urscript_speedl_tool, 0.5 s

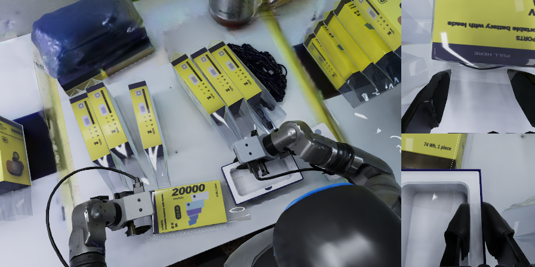R 91 720 156, -62 74 -24, -35 2 94, 11. L -134 733 43, 49 86 10, 24 -3 -97, 64. Camera 762, 0 95 31, 100 0 0

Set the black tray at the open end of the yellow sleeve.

speedl(in_tool([0.016, -0.055, 0.022, 0.00, -0.11, 0.00]), a=5) # right
rq_move(241) # right
speedl(in_tool([0.001, 0.008, -0.001, 0.01, 0.00, -0.01]), a=5) # left
rq_move(50) # left
